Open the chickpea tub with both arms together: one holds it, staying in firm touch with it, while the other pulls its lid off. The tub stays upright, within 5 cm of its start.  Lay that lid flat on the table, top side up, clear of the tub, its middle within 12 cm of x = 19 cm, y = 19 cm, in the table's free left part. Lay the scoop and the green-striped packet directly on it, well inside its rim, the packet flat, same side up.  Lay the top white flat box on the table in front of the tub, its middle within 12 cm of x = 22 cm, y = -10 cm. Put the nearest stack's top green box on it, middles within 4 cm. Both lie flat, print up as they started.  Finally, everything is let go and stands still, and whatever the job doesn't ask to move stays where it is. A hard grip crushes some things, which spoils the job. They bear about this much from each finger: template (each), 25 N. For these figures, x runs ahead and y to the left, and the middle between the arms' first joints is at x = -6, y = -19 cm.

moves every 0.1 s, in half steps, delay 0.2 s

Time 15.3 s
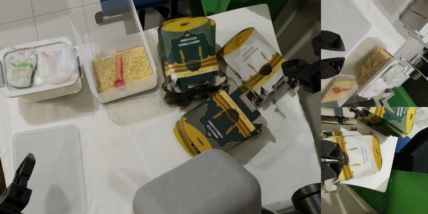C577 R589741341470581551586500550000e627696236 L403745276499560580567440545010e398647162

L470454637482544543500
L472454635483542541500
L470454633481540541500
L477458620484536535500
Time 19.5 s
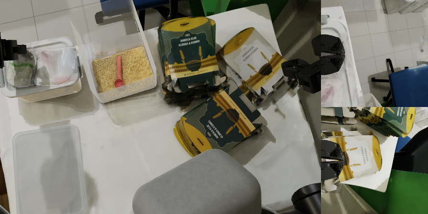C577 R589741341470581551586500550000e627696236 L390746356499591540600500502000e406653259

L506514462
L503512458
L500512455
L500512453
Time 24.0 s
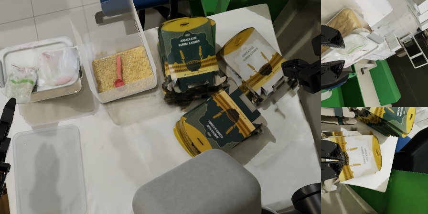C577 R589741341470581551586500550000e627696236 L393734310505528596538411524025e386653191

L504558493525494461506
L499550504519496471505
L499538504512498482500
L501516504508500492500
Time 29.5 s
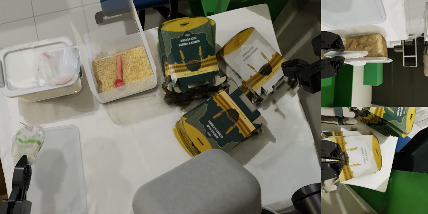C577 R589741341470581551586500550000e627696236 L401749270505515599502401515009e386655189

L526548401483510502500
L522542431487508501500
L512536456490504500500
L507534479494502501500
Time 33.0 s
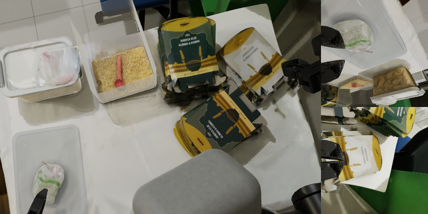C577 R589741341470581551586500550000e627696236 L414757250518559579536422550023e391638176

L557446621496540538500
L559448622494540538500
L563446623494540538500
L565450623490534535500
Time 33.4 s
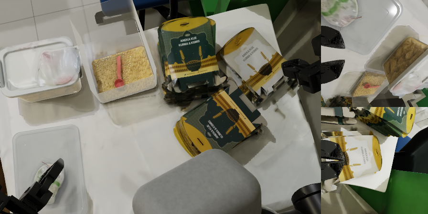C577 R589741341470581551586500550000e627696236 L425750272519571568570442542023e390638178

L567454622487528530500
L571456624486528528500
L566458625483526529500
L570458628483524529500
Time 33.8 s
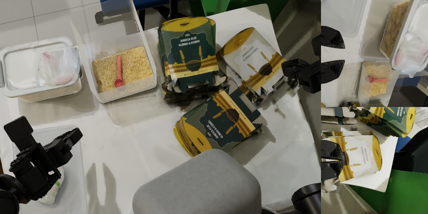C577 R589741341470581551586500550000e627696236 L437743293513583553590467530023e386650197

L572458627481524529500
L571462622479522528500e576504703
L569464622479522528500e599468692
L552488606479516520500
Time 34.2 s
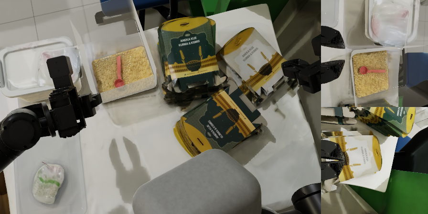C577 R589741341470581551586500550000e627696236 L449736317501593538598492517023e392663233

L541504593481510510500
L522524575481504504506
L522532566482500498506e598476577
L512558546486498499506e582492553
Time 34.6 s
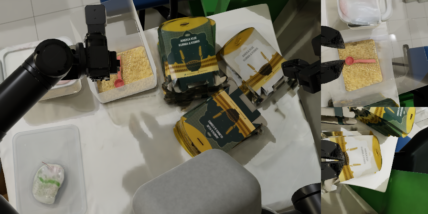C577 R589741341470581551586500550000e627696236 L459734337494597524600505507023e411659263

L501574531491498502500
L498592508494500501500
L499598496
L500582490
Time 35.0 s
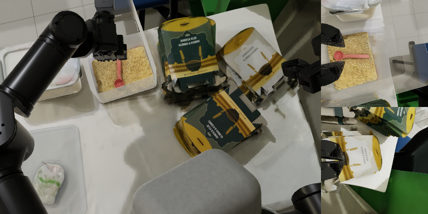C577 R589741341470581551586500550000e627696236 L462745347495598517600504507029e426658273

L502562492
L501532496
L501514494
L501504496
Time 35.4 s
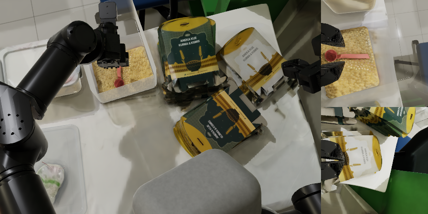C577 R589741341470581551586500550000e627696236 L462759346495599516600504506029e431664274

L501504496
L501504496
L500504498
L500504498
L500504498
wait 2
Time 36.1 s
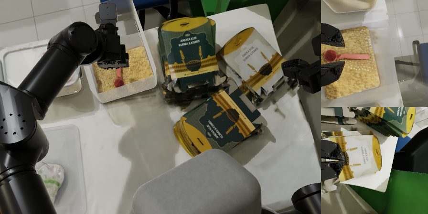C577 R589741341470581551586500550000e627696236 L462760346495599515600504507029e431664274

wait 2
L503520497
L504540493500498500500
L505548489
L502544490
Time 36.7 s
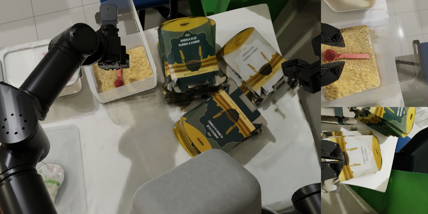C577 R589741341470581551586500550000e627696236 L462763346495599515600504506029e432665274

L501536496
L500532498
L500528500
L500526500
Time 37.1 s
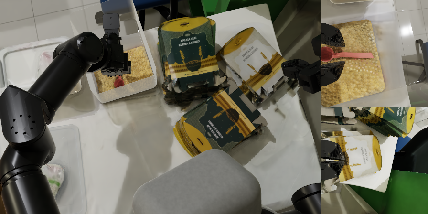C577 R589741341470581551586500550000e627696236 L463771344495599515600504507029e434669274

L500514502500498500494
L500506500500498500494
L498506498500498500489
L496504499500498500489
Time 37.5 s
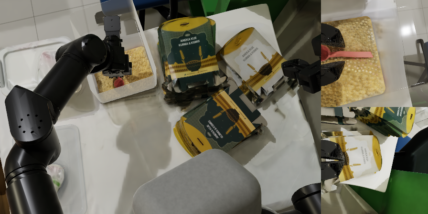C577 R589741341470581551586500550000e627696236 L463774344495599515600504507027e436671274

L496504499500498500489
L495504497500500500489
L495504497500500500491
L495504497500500502492
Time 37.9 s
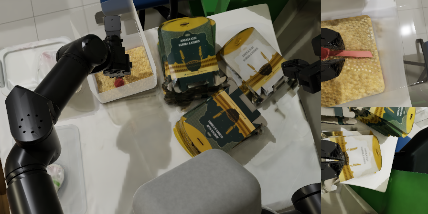C577 R589741341470581551586500550000e627696236 L464774345496599515600503508016e436671274

L495504497500500502493
L497504497500500500495
L497504497498500500495
L497502497498500502504
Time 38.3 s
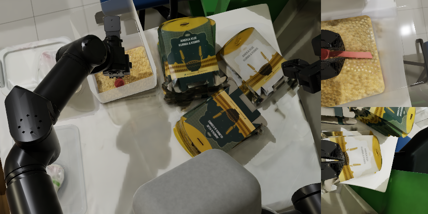C577 R589741341470581551586500550000e627696236 L463774345496599516600503508013e436671274

L497502497
L497502497
L497502497
L497502497
